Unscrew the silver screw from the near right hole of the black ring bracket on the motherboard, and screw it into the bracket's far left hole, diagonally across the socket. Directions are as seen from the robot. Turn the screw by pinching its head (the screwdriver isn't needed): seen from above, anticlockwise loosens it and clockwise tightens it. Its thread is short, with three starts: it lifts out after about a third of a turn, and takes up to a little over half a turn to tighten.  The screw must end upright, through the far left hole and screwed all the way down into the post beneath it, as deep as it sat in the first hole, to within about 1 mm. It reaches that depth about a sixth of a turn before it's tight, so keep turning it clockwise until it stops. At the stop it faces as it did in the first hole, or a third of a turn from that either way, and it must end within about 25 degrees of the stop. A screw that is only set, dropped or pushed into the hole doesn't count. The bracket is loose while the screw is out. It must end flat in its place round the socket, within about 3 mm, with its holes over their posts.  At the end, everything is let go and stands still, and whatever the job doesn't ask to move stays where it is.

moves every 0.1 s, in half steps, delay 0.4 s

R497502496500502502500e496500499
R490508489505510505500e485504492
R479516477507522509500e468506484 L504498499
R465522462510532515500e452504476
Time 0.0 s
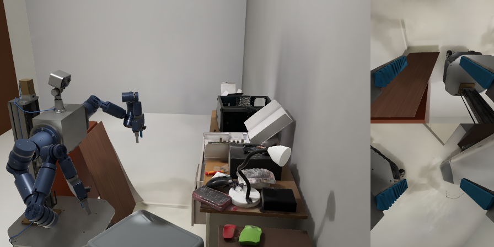C520 R384741593529596497553481417092e345715549 L417739803501600500486500401092e397705851 E500521

R453526452513540520500e437502468
R440528441513552524500e423496464
R429526433514562526500e408488462
R418520428512568529500e396478461
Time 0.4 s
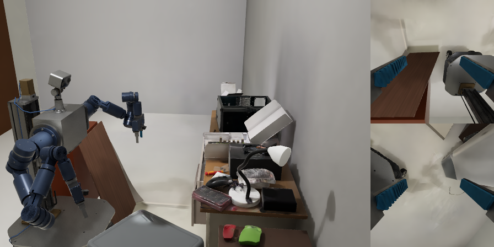C520 R379744588522598497541488409092e339715546 L417739803501600500486500401092e397705851 E500521

R409510425512576529500e388466464
R405498424510582527500e381450467
R401482422506586527500e379430474
R403464422502590528500e385412481
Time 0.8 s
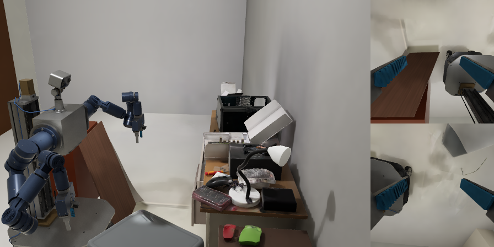C520 R364749574502600502497502400092e321712539 L416739803501600500486500401092e397705852 E500521

R411446425497592525500e392394492
R424426429492592519500e404378503
R439408435488592516500e419362513
R458392445485588512500e441350524
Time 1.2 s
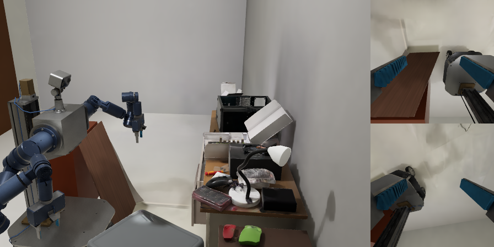C520 R344746558486598511436500423092e297697534 L416739803501600500487500401092e397705852 E500521

R482376454481584507500e462342535
R506368471478576505500e490340546
R531362488478568501500e514342557
R557364506477560497500e535350566
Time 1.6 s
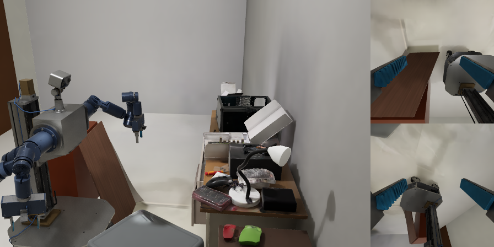C520 R331727545484598515402487483092e281670536 L416739803501600500486500401092e397705851 E500521

R582370527477554493500e556360573
R601380549479544493500e573376579
R615396571483536492500e588392581
R622418595489528491500e592410584
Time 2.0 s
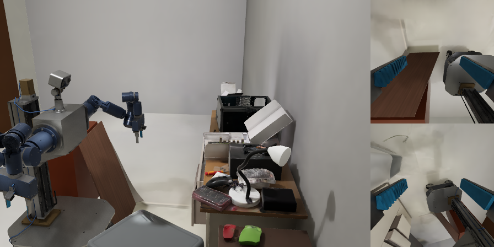C520 R337699541489599506408488538092e281638547 L417739803501600500486500401092e397705851 E500521

R622438613493522491500e596428584
R620458625495516493500e596446584
R609478633499510496500e596460580
R595494637502508498500e589474575
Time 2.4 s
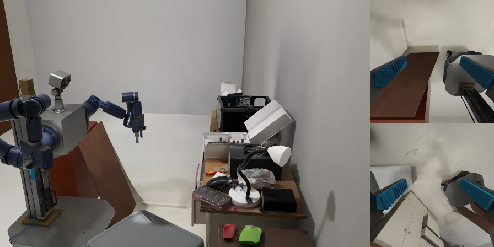C520 R360676556497600496424500565092e297615564 L417739803501600500486500401092e397705851 E500521

R580506632504506499500e580484568
R563512623506502501500e569492559
R547516609506502501500e557498549
R534516590506502501500e546502538
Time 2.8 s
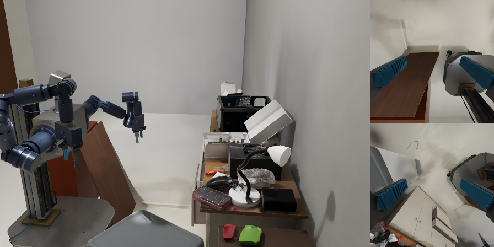C520 R384670583501600494432505573092e316605580 L417739803501600500486500401092e397705851 E500521

R523514566e534502528
R511508537502498502500e520502515
R502504514e509502507
R501500504
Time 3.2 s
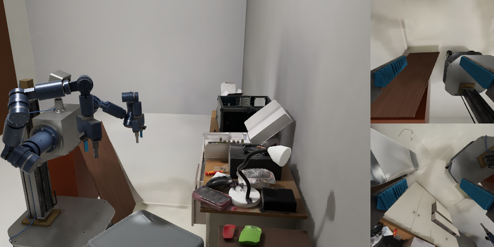C520 R395673606500600498434502575092e328603591 L417739803501600500486500401092e397705851 E500521

R500500500
hold
hold
hold
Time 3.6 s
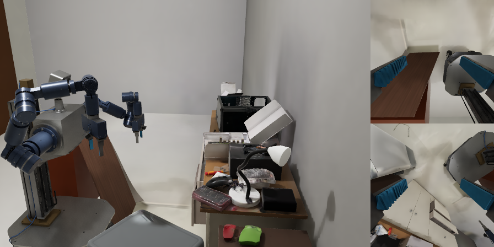C520 R397674611500600499434501575092e332604594 L417739803501600500486500401092e397705851 E500521

B505499504
B510499507
B515499509
B519498511
B520498511
B521497511
B521497511
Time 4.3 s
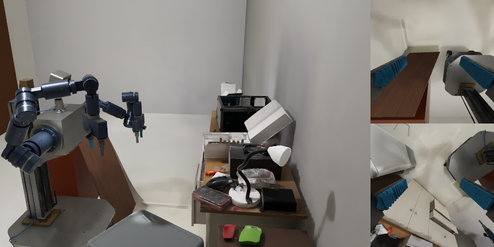C520 R399674611500600499433501575092e334604594 L417739804501600500487500401092e398705852 E500521

B521497511
B521497512
B521497512
B521497512
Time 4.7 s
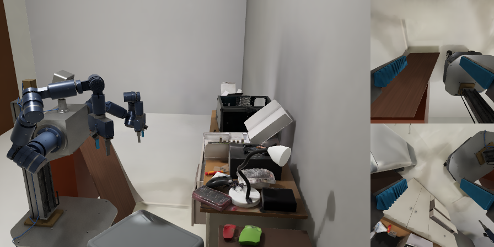C520 R406674613500600500432500573092e342604594 L420739805501600500489500401092e399705853 E500521

B521497512
B521497512
B521497512
B521496512
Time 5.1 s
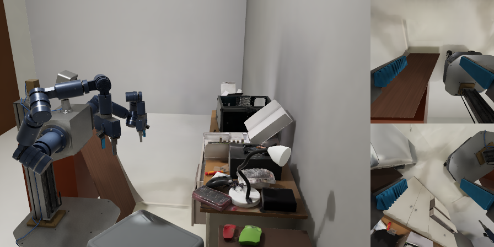C520 R414674614500600500430500571092e349604594 L423739807501600500492500400092e401705854 E500521

B521496512
B521496512
B521497512
B521497512
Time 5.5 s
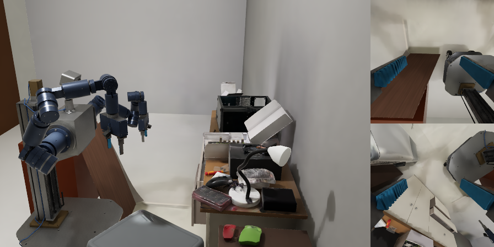C520 R421674615500600500428500570092e357604594 L426739808501600500494500400092e403705855 E500521

B521497511
B521497511
B521497511
B521497512
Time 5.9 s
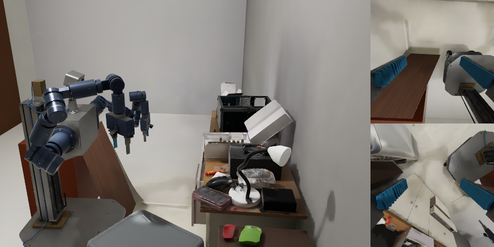C520 R427674616500600500427500569092e363604594 L429739810501600500496500400092e405705856 E500521

B521497512
B521497512
B521497512
B521497512
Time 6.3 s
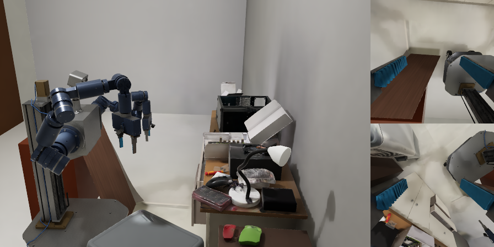C520 R434674618500600500426500567092e371604594 L432739811501600500498500400092e407705857 E500521

B521498512
B521498512
B521498512
B521498512
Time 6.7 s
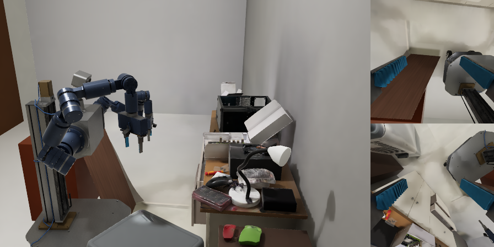C520 R441674619500600500424500565092e378604594 L434739813501600500500500400092e409705858 E500521

B521499511
B521499511
B521499512
B521499512
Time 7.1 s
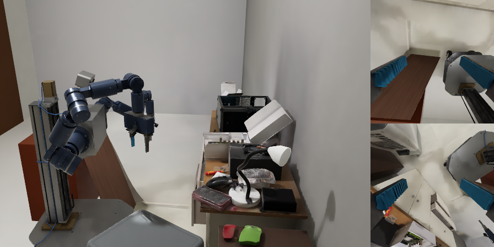C520 R448674621500600500423500564092e386604595 L437739814501600500502500400092e410705859 E500521

B521499512
B521500512
B521500511
B521500511
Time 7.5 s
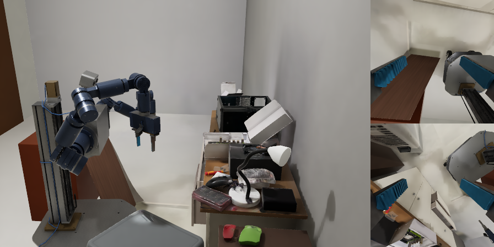C520 R454674623500600500422500562092e393604595 L440739816501600500504500400092e412705860 E500521

B521500512
B521500512
B521500512
B521499512
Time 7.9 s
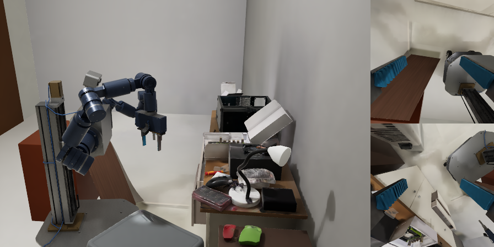C520 R461674625500600500420500560092e401604596 L442739817501600500506500400092e414705861 E500521

B522499511
B522499511
B522500511
B522500512
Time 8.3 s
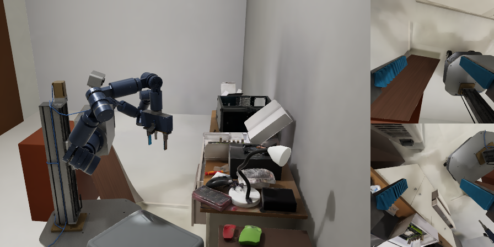C520 R468674628500600500419500559092e408604597 L445739820501600500509500400092e415705863 E500521

B521500512
B521500512
B521499512
B521499512
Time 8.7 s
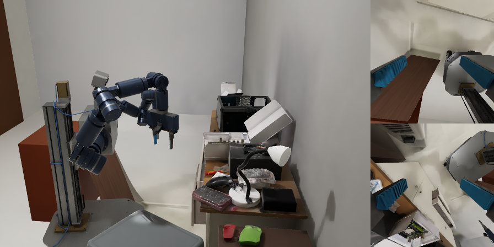C520 R475674630500600500418500557092e415604598 L448739821501600500511500401092e417705864 E500521

B521499512
B522499512
B522500512
B522500512
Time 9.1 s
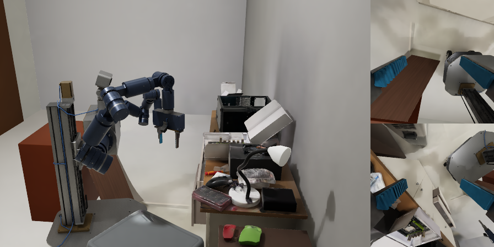C520 R481674633500600500417500555092e423604600 L450739823501600500513500401092e419705865 E500521

B522500512
B521499511
B521499511
B521499512
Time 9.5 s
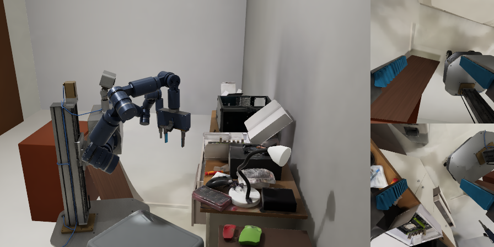C520 R488674636500600500415500553092e430604601 L453739826501600500515500401092e420705867 E500521

B521499512
B522500512
B522500512
B522500512
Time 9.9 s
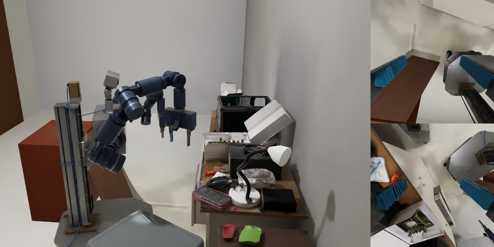C520 R495674638500600500414500551092e437604603 L455739828501600500517500401092e422705868 E500521

B522499511
B521499511
B521499511
B521499512
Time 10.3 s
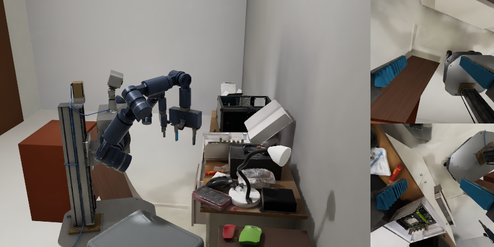C520 R501674642500600500413500549092e445604605 L458739830501600500519500402092e423705870 E500521

B521500512
B522500512
B522500512
B522499512
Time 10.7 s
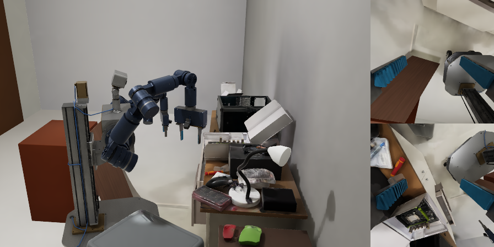C520 R507674645500600500412500548092e452604607 L460739832501600500521500402092e425705871 E500521

B522499512
B522499512
B521499512
B521499511
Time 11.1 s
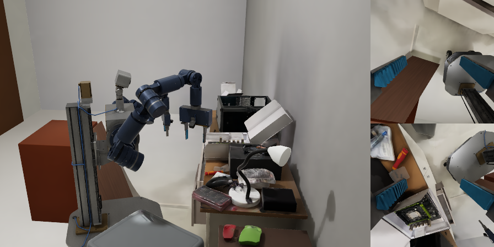C520 R514674648500600500411500546092e459604609 L462739835501600501523500403092e426705873 E500521

B521499511
B521499511
B522499512
B522499512
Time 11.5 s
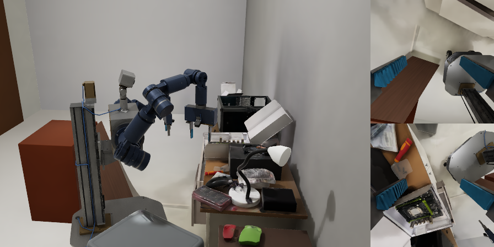C520 R520674652500600500410500544092e466604611 L465739837501600501526500403092e428705874 E500521

B522499512
B522499512
B522499512
B522499512
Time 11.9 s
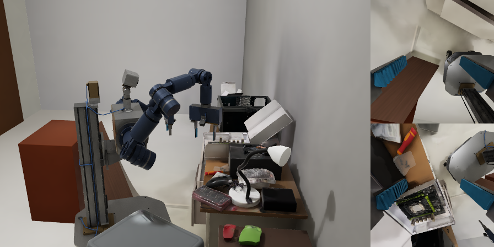C520 R526674655500600500409500542092e473604614 L467739839501600501528500404092e429705876 E500521

B521500512
B521500512
B521499511
B521499511
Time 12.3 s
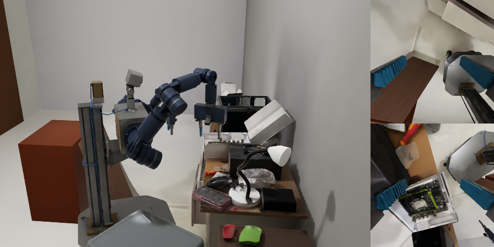C520 R533674659500600500408500540092e480604617 L469739842501600501530500404092e431705877 E500521

B522499512
B522499512
B522499512
B522499512
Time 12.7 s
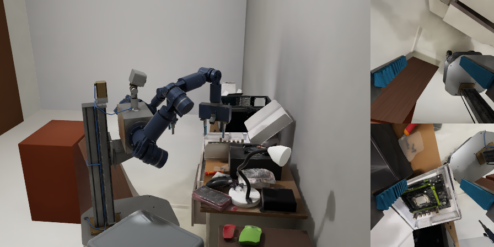C520 R538674663500600500407500538092e487604619 L471739844501600501532500405092e432705879 E500521

B522499512
B522499512
B522499511
B521499512
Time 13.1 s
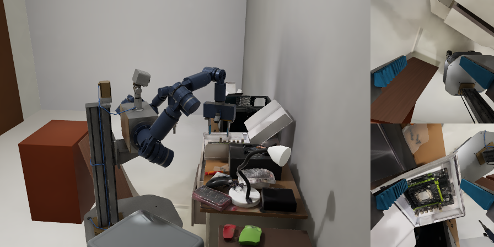C520 R544674667500600500407500536092e494604622 L473739847501600501534500406092e433705881 E500521

B521499511
B521499512
B521499512
B522499512
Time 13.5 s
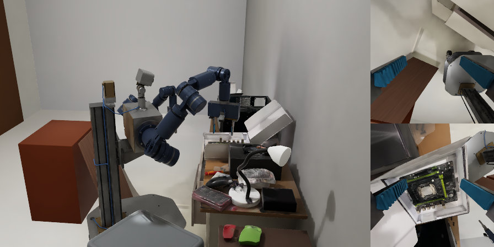C520 R550674671500600500406500534092e501604625 L475739849501600501536500407092e435705883 E500521

B522499512
B522499512
B522499512
B517499508
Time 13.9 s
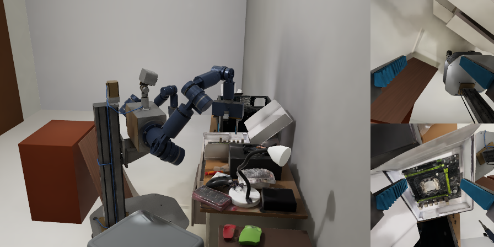C520 R556674676500600500405500532092e508604629 L477739852501600501538500407092e436705884 E500521

B512500505
B507500503
hold
hold
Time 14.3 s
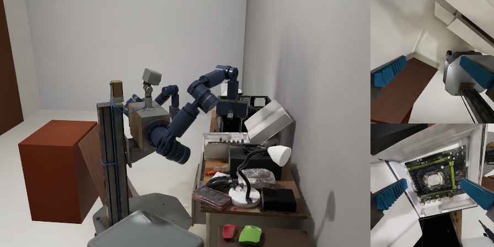C520 R562674680500600500405500530092e514604632 L479739855501600501540500408092e437705886 E500521

hold
hold
R488504497500500500464
R476508494500500500464
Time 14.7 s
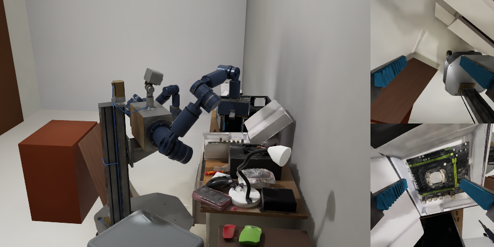C520 R563674681500600500404500530092e515604632 L480739855501600501540500408092e438705887 E500521

R475508493500500500481
R479506493e498500475
R481512494500500500461e503502473
R481518494500500500462
R481520494500500500478
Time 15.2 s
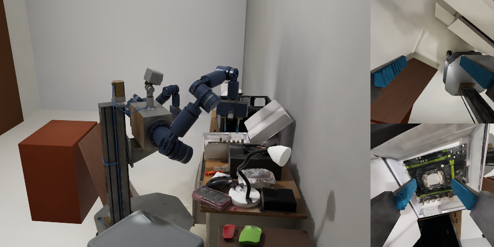C520 R559675680500600499404500529058e514603630 L480739855501600501540500408092e438705887 E500521

R486514496500500500495
R491516496
R489522495e506504481
R488526497e510506478
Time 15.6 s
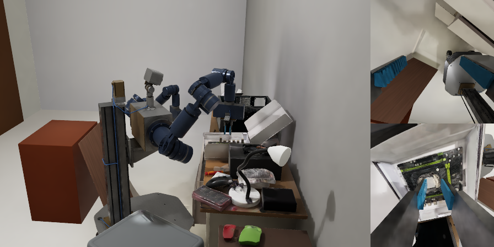C520 R555679679500600499404500529022e514603626 L480739855501600501540500408092e438705887 E500521

R492520499
R495520498
R496522498
R498520499
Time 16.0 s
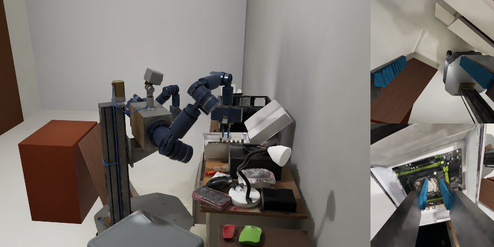C520 R553682678500600499404500529020e513603623 L480739855501600501540500408092e438705887 E500521

R498518499
R498518499
R498516499
R500514500
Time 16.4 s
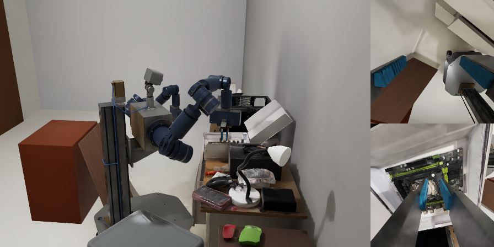C520 R552687678500600499404500529020e514604622 L480739855501600501540500408092e438705887 E500521

R500512500e510504491
R501512498e510506491
R500510500
R500508500
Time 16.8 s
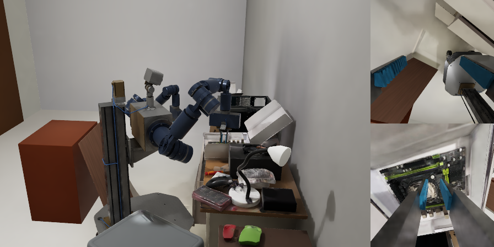C520 R551690678500600500404500529020e514604621 L480739855501600501540500408092e438705887 E500521

R500508500
R500508500
R500508500
R500506500
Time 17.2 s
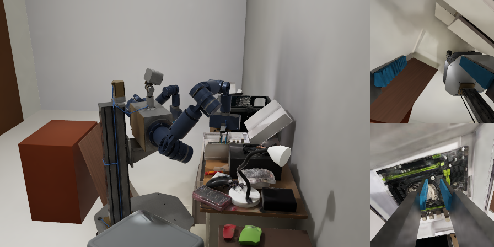C520 R551692678500600500404500529020e515604621 L480739855501600501540500408092e438705887 E500521

R500506500
R500506500
R500506500
R500504500
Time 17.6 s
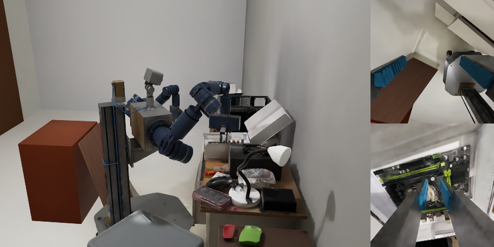C520 R551694678500600500404500529020e516605621 L480739855501600501540500408092e438705887 E500521

R502504501
R502506501
R501506498
R501504498
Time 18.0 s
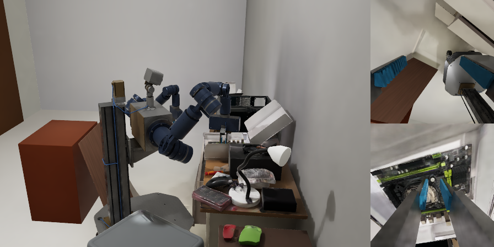C520 R551695678500600500404500529020e516605621 L480739855501600501540500408092e438705887 E500521

R500504500
R500506500
R500504500
hold
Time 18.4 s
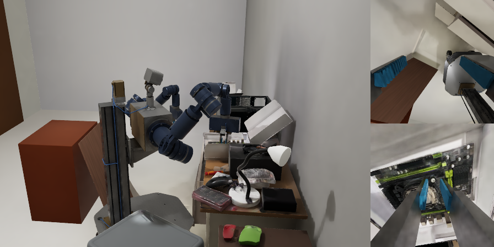C520 R552695678500600500404500529020e516605621 L480739855501600501540500408092e438705887 E500521

hold
hold
hold
R500504500
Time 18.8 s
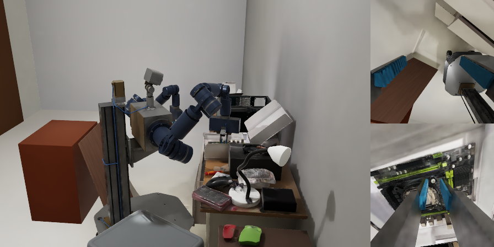C520 R551696678500600500404500529020e516605621 L480739855501600501540500408092e438705887 E500521

R500504500
R501504498
R501506498
R500506500
R500504500
R500504500
R500504500
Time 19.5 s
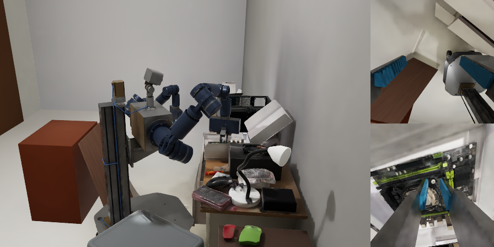C520 R552697677500600500404500529020e516605621 L480739855501600501540500408092e438705887 E500521

R500504500
R500506500
R500506500
R500504500
